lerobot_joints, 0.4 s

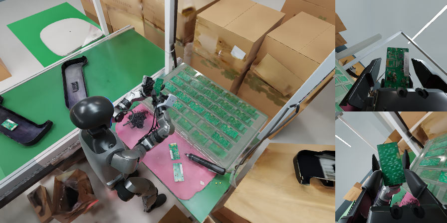R joints -63 10 -33 -11 63 86 -9, 347 48 250, 54 84 7, 60 -32 -73, 49. L joints -52 14 19 29 -78 46 -50, 375 68 272, 40 -56 72, -72 30 63, 67. Camera -54 -431 1000, 39 40 -83, 71 -70 0
{"right_j1.pos": -62.6, "right_j2.pos": 9.9, "right_j3.pos": -32.8, "right_j4.pos": -10.9, "right_j5.pos": 62.6, "right_j6.pos": 85.8, "right_j7.pos": -9.1, "right_grip.pos": 59, "left_j1.pos": -52.3, "left_j2.pos": 13.9, "left_j3.pos": 19.2, "left_j4.pos": 28.9, "left_j5.pos": -77.9, "left_j6.pos": 46.3, "left_j7.pos": -49.7, "left_grip.pos": 82}

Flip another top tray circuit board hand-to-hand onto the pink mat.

{"right_j1.pos": -62.7, "right_j2.pos": 9.9, "right_j3.pos": -32.8, "right_j4.pos": -10.9, "right_j5.pos": 62.6, "right_j6.pos": 85.8, "right_j7.pos": -9.1, "right_grip.pos": 47, "left_j1.pos": -52.6, "left_j2.pos": 14.1, "left_j3.pos": 19.1, "left_j4.pos": 29.2, "left_j5.pos": -77.8, "left_j6.pos": 46.3, "left_j7.pos": -50.4, "left_grip.pos": 47}
